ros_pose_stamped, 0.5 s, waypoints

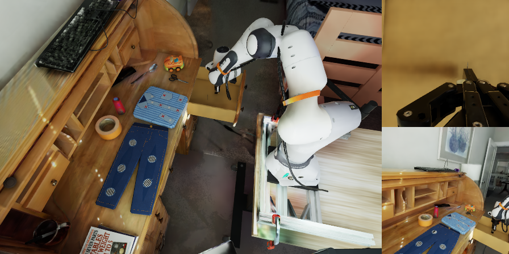R 350 -523 0, 1 -1 -100, -17 99 -1, 1. Camera 315 458 1109, 11 -52 -85, -98 -20 0
pose: {position: {x: 0.3505, y: -0.5232, z: -0.0002}, orientation: {x: -0.086, y: 0.996, z: -0.006, w: 0.002}}
gripper: {position: 0.0008}

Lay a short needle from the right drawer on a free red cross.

pose: {position: {x: 0.3576, y: -0.4924, z: 0.1352}, orientation: {x: -0.084, y: 0.996, z: 0.000, w: -0.004}}
gripper: {position: 0.0000}
